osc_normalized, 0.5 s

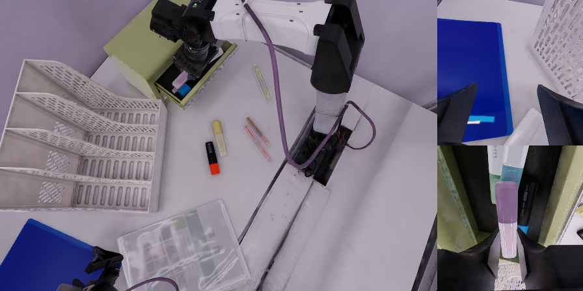R 426 -245 141, 26 -19 -95, -96 9 -28, 22. L 359 320 96, 98 2 -19, 5 -99 12, 87. Camera 150 21 736, 14 -21 -97, -85 -53 -1

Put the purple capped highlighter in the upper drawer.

[0.014, 0.001, -0.046, 0.008, -0.002, 0.000, 0.14, 0.000, 0.000, 0.000, 0.000, 0.000, 0.000, -1.00]
